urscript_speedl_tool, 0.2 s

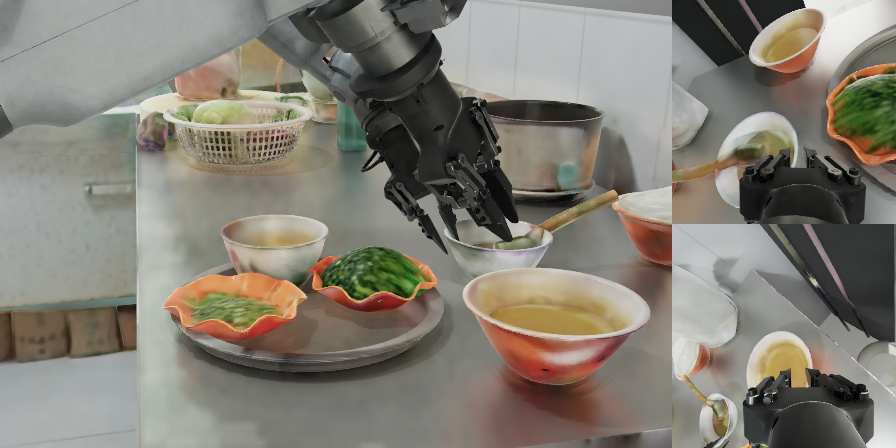R 153 220 701, 56 79 26, -37 51 -77, 23. L 156 360 1056, 43 71 -56, -90 39 -20, 20. Camera 413, 0 30 95, 100 -1 0

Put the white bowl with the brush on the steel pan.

speedl(in_tool([0.000, 0.000, 0.000, 0.00, 0.00, 0.00]), a=5) # right
rq_move(187) # right
speedl(in_tool([-0.004, -0.002, 0.022, 0.01, 0.00, 0.02]), a=5) # left
rq_move(255) # left
